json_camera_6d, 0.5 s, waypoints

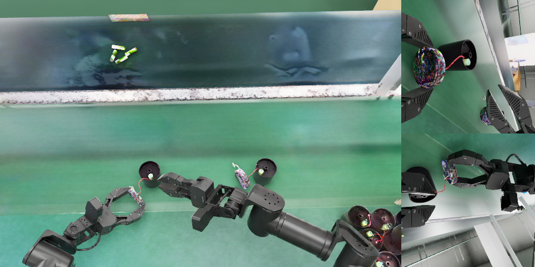R -122 158 1129, -87 -15 47, -10 -88 -47, 20. L -222 225 1216, 62 -35 70, 70 65 -30, 75. Camera 1210, 0 -48 -88
{"right": {"position": [-0.122, 0.158, 1.129], "rotation": [-0.483, 0.451, -0.751, -0.096, -0.879, -0.466], "gripper": 0.020}, "left": {"position": [-0.222, 0.225, 1.216], "rotation": [0.349, -0.677, -0.648, 0.701, 0.648, -0.299], "gripper": 0.075}}

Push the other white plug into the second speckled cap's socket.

{"right": {"position": [-0.112, 0.157, 1.138], "rotation": [-0.502, 0.444, -0.742, -0.103, -0.883, -0.459], "gripper": 0.021}, "left": {"position": [-0.227, 0.220, 1.218], "rotation": [0.334, -0.657, -0.676, 0.702, 0.652, -0.286], "gripper": 0.060}}
